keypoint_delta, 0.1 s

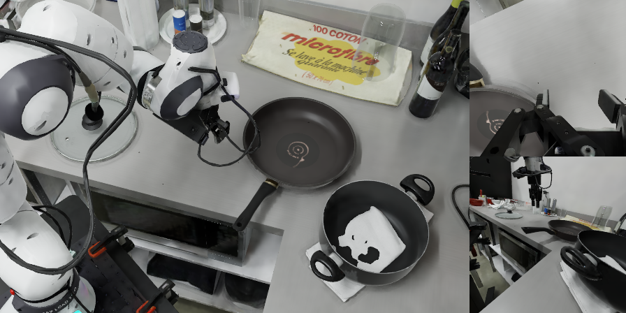R -61 998 796, 6 99 12, -79 -2 61, 63. Camera 1151, 0 81 59, 100 -1 0

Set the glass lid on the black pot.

R415502518520498525482498506
